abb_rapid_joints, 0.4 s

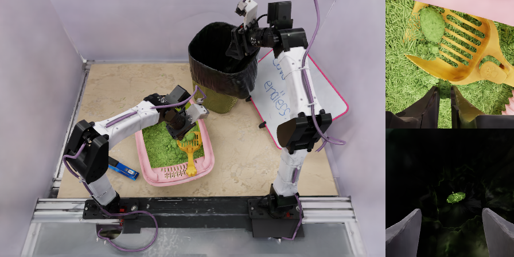R joints 9 116 135 -54 -33 -21, 495 -145 347, 59 65 -48, 74 -67 -1, 59. L joints -42 99 77 -47 10 17, 260 48 112, 13 -36 -92, -88 -48 7, 13. Camera -163 1 946, 48 0 -88, 0 -100 0
T_ROB_R: MoveAbsJ [8.7,116.0,135.2,-54.2,-33.4,-21.4], vmax, fine, tool0;
T_ROB_R: g_MoveTo 58.8;
T_ROB_L: MoveAbsJ [-42.0,98.5,76.6,-47.0,10.3,17.2], vmax, fine, tool0;
T_ROB_L: g_MoveTo 12.6;

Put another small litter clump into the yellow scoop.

T_ROB_R: g_MoveTo 59.2;
T_ROB_L: MoveAbsJ [-40.6,102.5,77.9,-44.2,10.8,18.5], vmax, fine, tool0;
T_ROB_L: g_MoveTo 0.0;
